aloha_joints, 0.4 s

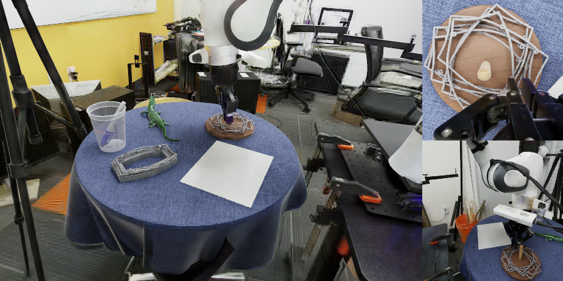R joints -6 24 -5 -130 -7 144 -34, 482 -114 56, -17 -7 -98, -46 89 1, 14. Camera 413 556 378, 15 -84 -52, -98 -21 6
[-0.110, 0.411, -0.091, -2.264, -0.129, 2.513, -0.588, 0.15]

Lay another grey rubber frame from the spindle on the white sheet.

[-0.113, 0.440, -0.096, -2.270, -0.135, 2.563, -0.585, 0.15]
